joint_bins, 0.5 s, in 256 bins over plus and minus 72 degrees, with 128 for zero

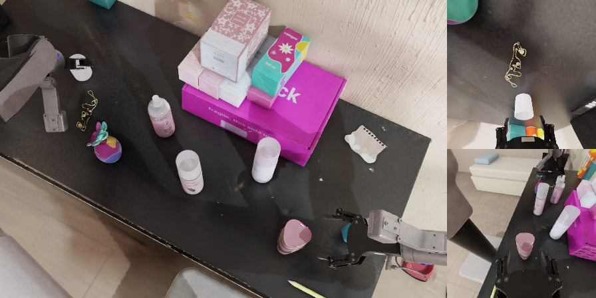R joints 71 64 -80 -100 49 8 68, 341 -82 184, -20 79 -57, 97 24 -1, 70. L joints 70 105 -45 -65 58 -38 -17, 470 639 82, 43 25 -87, -50 87 0, 69. Camera 120 31 1030, 32 17 -93, 46 -89 0

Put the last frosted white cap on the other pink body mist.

128 128 128 128 128 128 128 254 143 139 130 142 123 136 139 254
